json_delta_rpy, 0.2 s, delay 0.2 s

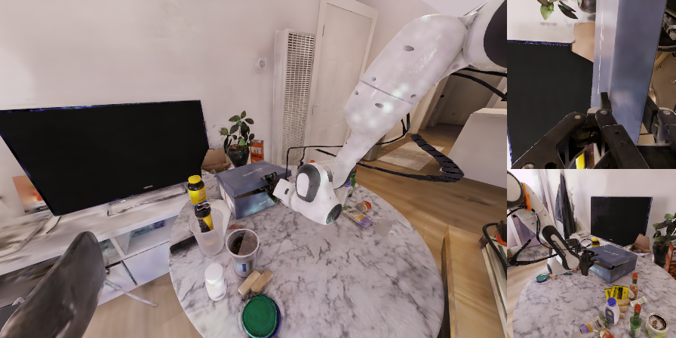R 753 69 151, 96 -21 -18, -18 -1 -98, 33. Camera 331 530 531, 65 -61 -44, -70 -72 -3

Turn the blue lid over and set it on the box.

{"arm": {"position": {"x": -0.2, "y": -0.4, "z": 0.1}, "rotation": {"roll": 0.2, "pitch": 0.1, "yaw": 0.1}, "grip": 0.00}}
